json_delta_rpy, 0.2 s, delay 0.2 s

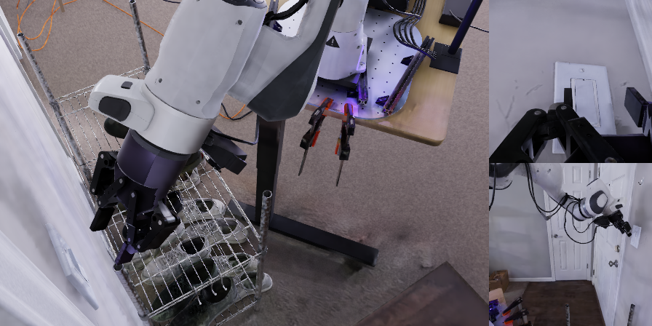R 782 -125 349, 57 -29 -77, 45 89 0, 56. Camera 947 127 863, -54 -22 -81, -38 93 0

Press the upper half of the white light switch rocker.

{"arm": {"position": {"x": 4.6, "y": -2.7, "z": -0.7}, "rotation": {"roll": -0.2, "pitch": 0.0, "yaw": -0.1}, "grip": 0.00}}
